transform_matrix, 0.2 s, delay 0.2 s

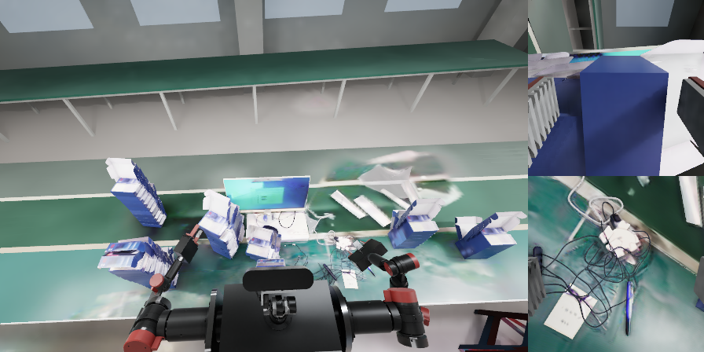R 316 -411 325, 59 -1 -81, 46 -81 35, 70. L 456 386 308, 93 -37 0, 0 0 100, 57. Camera -94 25 1356, 66 0 -75, -3 -100 -3
right matrix: 0.664 0.462 0.587 0.316 0.580 -0.815 -0.015 -0.411 0.471 0.350 -0.809 0.325; gripper: 0.070
left matrix: 0.374 0.004 0.927 0.456 0.927 -0.001 -0.374 0.386 0.000 1.000 -0.004 0.308; gripper: 0.057

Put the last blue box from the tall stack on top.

right matrix: 0.664 0.462 0.588 0.316 0.580 -0.815 -0.014 -0.411 0.472 0.350 -0.809 0.325
left matrix: 0.376 0.003 0.927 0.474 0.927 -0.001 -0.376 0.379 0.000 1.000 -0.003 0.310; gripper: 0.056
